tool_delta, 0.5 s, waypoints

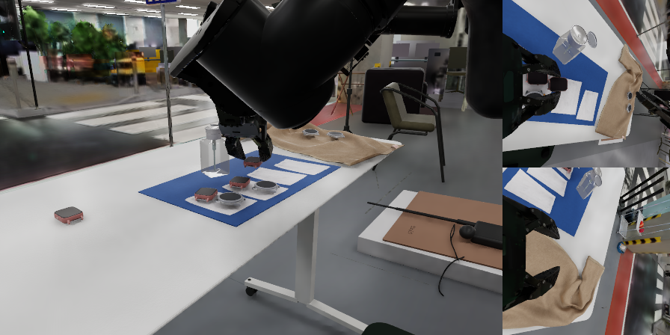R 132 187 1175, -63 76 16, 25 0 97, 71. L 3 247 840, 17 77 62, 96 0 -27, 39. Camera 306, 0 30 95, 100 0 0

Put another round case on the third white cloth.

R430611507502500497501 L518511556498500502489
